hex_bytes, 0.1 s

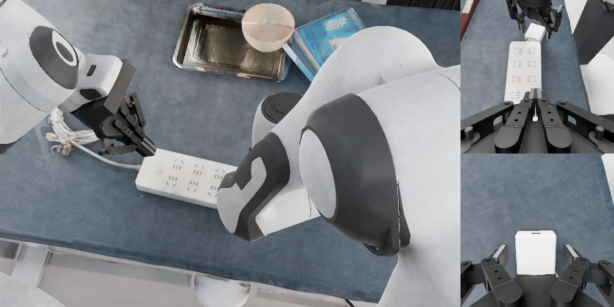R 75 994 469, -1 100 -1, -59 -1 -81, 72. L -147 860 527, 55 82 -16, -26 -1 -97, 1. Camera 1018, 0 86 51, 100 0 0

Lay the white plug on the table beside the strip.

7FA7FF7F980080080027A800800800800800800FEB
